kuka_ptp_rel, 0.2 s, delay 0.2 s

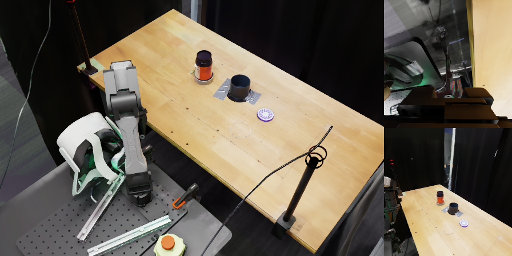R joints 58 109 74 -71 5 -18, 146 182 49, -8 -28 -96, 97 -24 -1, 17. Camera -297 -553 1137, 43 45 -78, 73 -69 0

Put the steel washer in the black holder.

PTP_REL {A1 -2.13, A2 1.26, A3 2.30, A4 1.03, A5 -0.95, A6 0.12}
GRIP(0.0)
